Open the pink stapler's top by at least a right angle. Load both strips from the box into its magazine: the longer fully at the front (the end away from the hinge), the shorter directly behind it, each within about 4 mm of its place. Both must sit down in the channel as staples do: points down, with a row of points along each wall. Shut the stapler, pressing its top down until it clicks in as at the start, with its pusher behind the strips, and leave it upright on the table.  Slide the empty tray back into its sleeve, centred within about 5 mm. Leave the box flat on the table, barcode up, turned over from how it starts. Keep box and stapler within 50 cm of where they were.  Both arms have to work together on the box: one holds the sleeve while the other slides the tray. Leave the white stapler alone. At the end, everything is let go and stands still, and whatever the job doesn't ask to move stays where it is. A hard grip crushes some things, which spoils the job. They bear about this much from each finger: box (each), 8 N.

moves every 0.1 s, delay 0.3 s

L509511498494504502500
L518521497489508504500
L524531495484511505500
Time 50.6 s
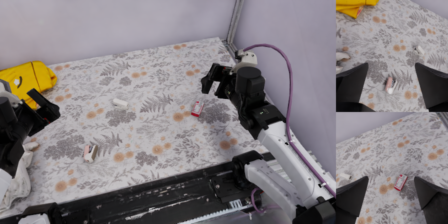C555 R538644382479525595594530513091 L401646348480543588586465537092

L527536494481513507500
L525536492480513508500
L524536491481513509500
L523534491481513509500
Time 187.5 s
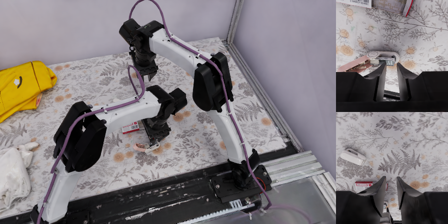C555 R476667405487590541595499532023 L485692350478595523589510544021

L497492498
L498492499
L499492499
L500493500
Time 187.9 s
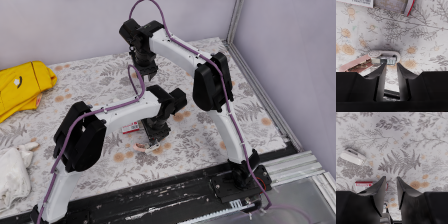C555 R476667405487590541595499532023 L485692349477595522589511544021

L500493501
L501493501
L501493501
L501495500
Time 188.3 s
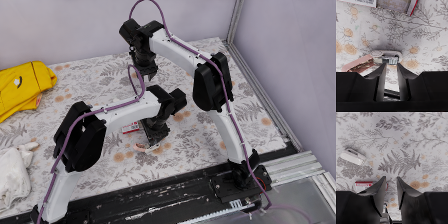C555 R476667405487590541595499532023 L484692349476595522589512544021

L500498501
L500501500
L500502500
L500502500
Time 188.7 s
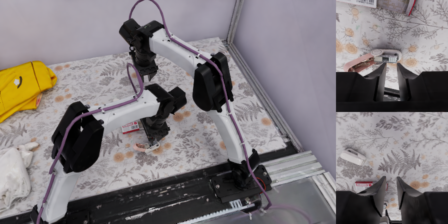C555 R476667405487590541595499532023 L484690349478595523589511544021

L500502500
L500502500
L500502500
L500502500
L500502500
L500502500
L500502500
hold
L499494497504506498500
L498486495508513496500
L496478494511518494500
L499468496515522492500
L500469500517523490500
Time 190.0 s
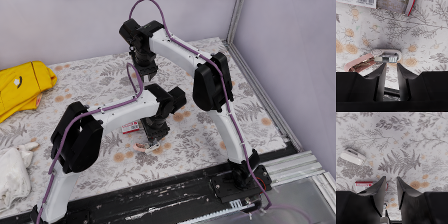C555 R476667405487590541595499532023 L483691348478594524591511541021

L498475501517524491500
L495481501517524492495
L495483502517525492495
R500508488 L495485502516523492495
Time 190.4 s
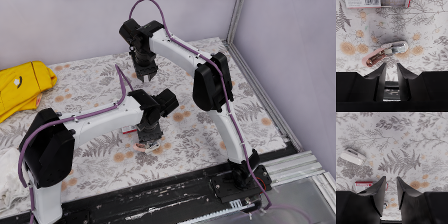C555 R476667405487590541595499532023 L479681344491592538598501522021

R499516475 L497486503516521492495
R500521467 L500488504514519492495
R493520466 L500492502512519492500
R490520469504501503500 L499494502511519492500
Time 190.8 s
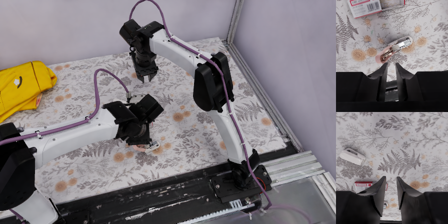C555 R477669402488591539595498532023 L474677341505586551600495500015

R492521473504503503500 L498495502511518491500
R494523473503503502500 L498495502511518491500
R494523473503504502500 L499495501512519491500
R495522474503504502500 L500496501511518491500
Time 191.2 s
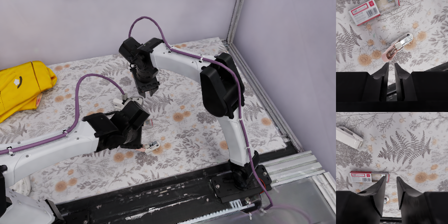C555 R477676388487592538594498535023 L469676339516581557598492483012

R495525479503504502500 L497497499513521490500
R495527486504504502500 L495498499514523489500
R496528496504504502500 L493500497516525489500
R497528501503503501500 L495499498517527488500
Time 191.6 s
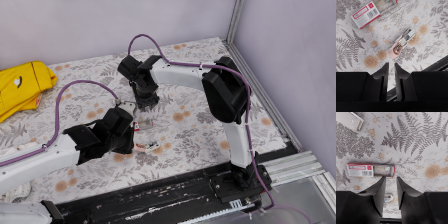C555 R477683377487592538594499535023 L465677337528575560594490468012

R496519505503503501500 L498499498518529488500
R496512506503503500500 L499499498518530488500
R498510505502503499500 L500500497519531488500
R501511503501502498500 L500500496519532488500
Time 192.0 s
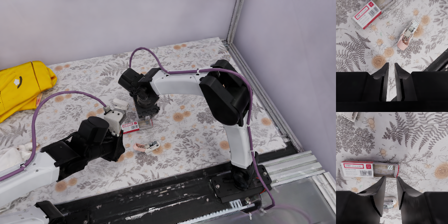C555 R476690375485591540594500534023 L457680335544566561586488451012

R502511501500502497500 L501499496519532489500
R503512501500502497500 L504496495519530489500
R503511500499502497500 L507494495518528490500
R503511499499501497500 L510493495514523492500
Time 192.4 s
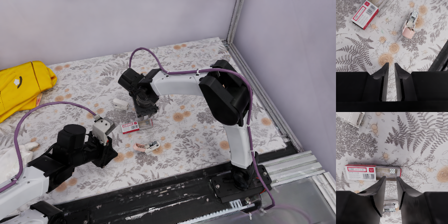C555 R475689376484589542594502534023 L451685334560556557574489434012

R503510499499501497500 L509495495512520493500
R502506499 L507496495510518493500
R501502499 L504499494509516493500
L502501493508516494500
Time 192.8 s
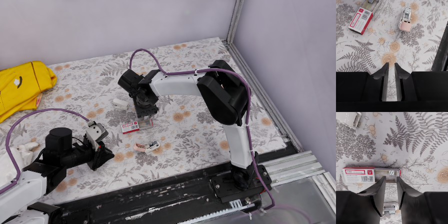C555 R476692377486590542595500532023 L450685334572547552561493421012

L503500492509516494500
L503499492508515494500
L505498492506512494500
L507497493505510495500
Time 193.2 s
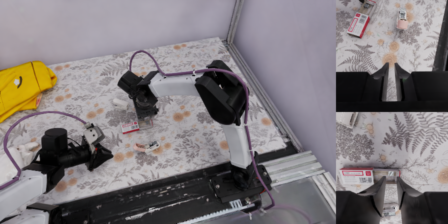C555 R476692376487590542595499532023 L448686334577542548554496416012

L508497493504508495500
L507498494503507496500
L506499494501506496500
L505498495501505496500
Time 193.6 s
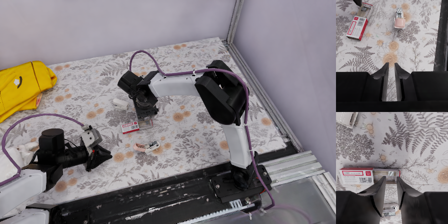C555 R476692376487590542595499532023 L448686333580539545550499413012

L504497496501504497500
L502498497501503498500
L501499499
hold
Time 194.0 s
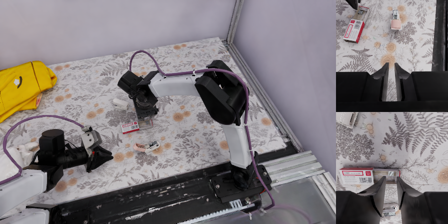C555 R476692376487590542595499532023 L449686332583536542546499411012

hold
hold
hold
R500502498
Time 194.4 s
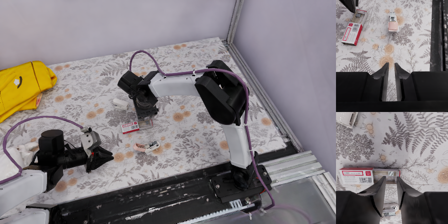C555 R476692376487590542595499532023 L450686332584535541544499410012

R500505497
R499506497
R498507498
R496506500
R496506501
R495506502
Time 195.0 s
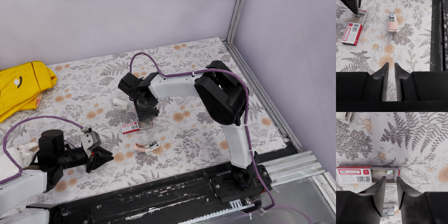C555 R477694375488591541595498532023 L450686332584535541544499410012

R495507503
R495507504
R495508504
R494508504
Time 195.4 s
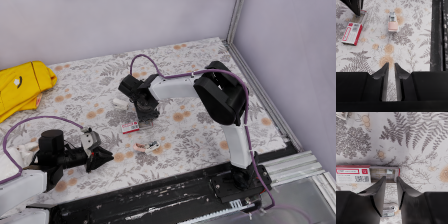C555 R477695374488591541595498532023 L450686332584535541544499410012

R494508504
R495506504
R495504504
R496503503
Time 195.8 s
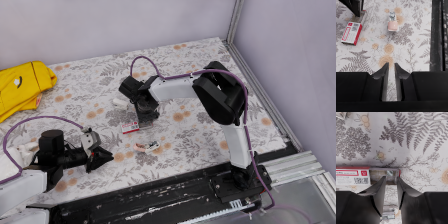C555 R477697374488591541595498532023 L450686332584535541544498410012

R495503503
R496503503
R496502503
R497501502
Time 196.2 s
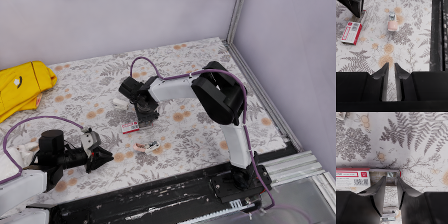C555 R477697375488591541595498532023 L450686332584535541544498410012

R498500502
hold
hold
hold
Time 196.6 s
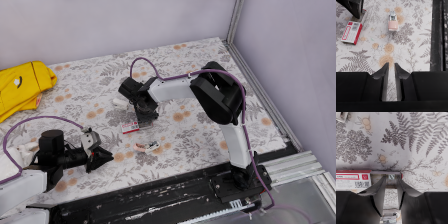C555 R476698375487590541595499532023 L450686332584536541544498410012

hold
hold
R499498501
R499498501
R499498501
R499498501
R499498501
R499498501
R499498501
R499498501
R500498501
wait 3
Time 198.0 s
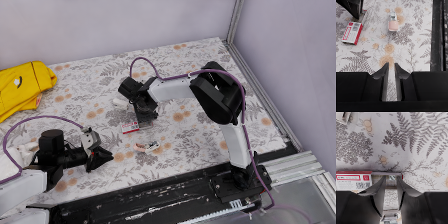C555 R475698376487590542595499532023 L450686332584535541544499410012

R501500500500499500495
R501500500500499500495
R501500500500499500490
R500500499500499500491
R500500499500499500492
R500500499500499500494
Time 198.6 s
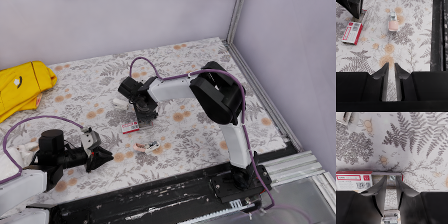C555 R475698376487590542595499532018 L450686332584535541544499410012

hold
hold
hold
hold
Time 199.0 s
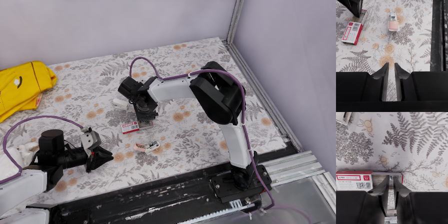C555 R475698376487590542595499532010 L450686332584535541544499410012

hold
hold
hold
hold
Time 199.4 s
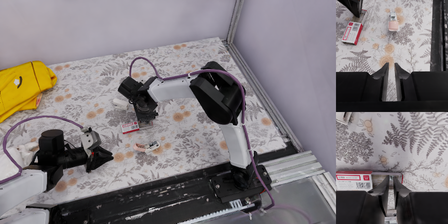C555 R475698376487590542595499532010 L450686332584535541544499410012

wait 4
R500492500
R500485500
R501477494499500499500
R502470488498499498500
R502465477496498497500
R501463466495497496500
R503466457494497495500
R504476466494499496500
R507478466494500495500
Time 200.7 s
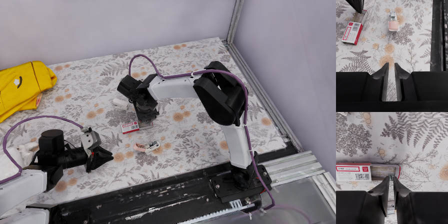C555 R477692371490592539594495535010 L450686332584535541544499410012

R508477464493501494500
R508474458492500494500
R504475466494500496500
R506476464493500496500
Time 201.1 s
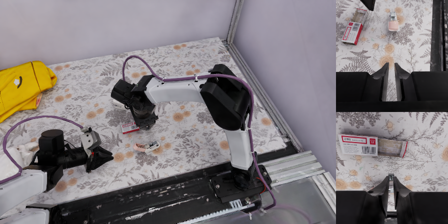C555 R479688361495594534592491539010 L450686332584535541544499410012

R508478464493501494500
R509479461492501494500
R507489465492500493500
R507499472492500494500
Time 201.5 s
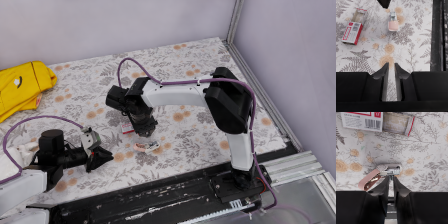C555 R480683351499596529590488543010 L450686332584535541544499410012

R506503483493501495500
R504507489494502495500
R504511493495502495500
R504514494495502494500
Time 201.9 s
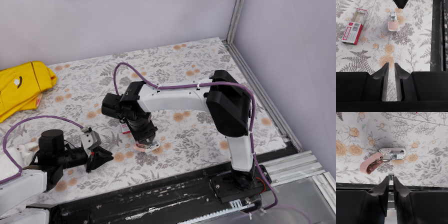C555 R480682342502597524588487546010 L450686332584535541544499410012

R504514495495502494500
R503514495496501495500
R503513495496501496500
R503513496496501496500
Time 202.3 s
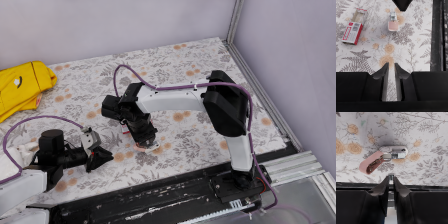C555 R481684342504598521587486547010 L450686332584535541544499410012

R504512496496501496500
R504511496497501496500
R504509495497500496500
R504508496497500496500
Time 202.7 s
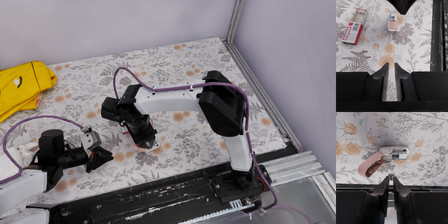C555 R481686341506598520587485547010 L450686332584535541544499410012

R505507496497501496500
R505507496497501496500
R504506497498501497500
R503503498
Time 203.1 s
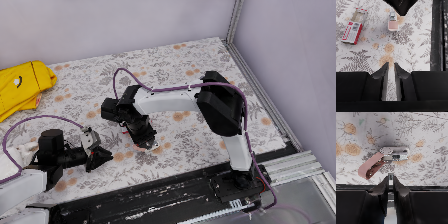C555 R481687341506598519587485547010 L450686332584535541544499410012

R502500498
R502500499
R502500499
R502500499
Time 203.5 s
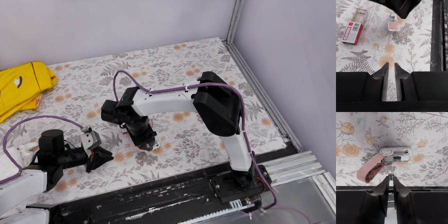C555 R481689340508598518587484547010 L450686332584535541544499410012

R502500499
R502500499
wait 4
R498500506
R496501512
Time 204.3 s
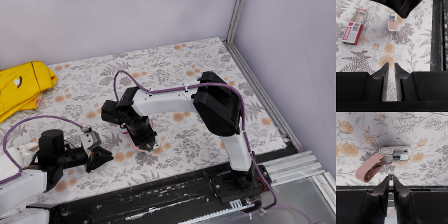C555 R481689340509598518587484547010 L450686332584535541544499410012

R496500511
R493499515
R490496517
R489494516501498503500
R490496514501497503500
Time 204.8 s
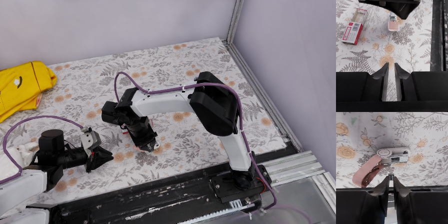C555 R482691341512598517587482546010 L450686332584535541544499410012

R492498512501497502500
R492498510501497503500
R491498510501498503500
R491498510501498504500
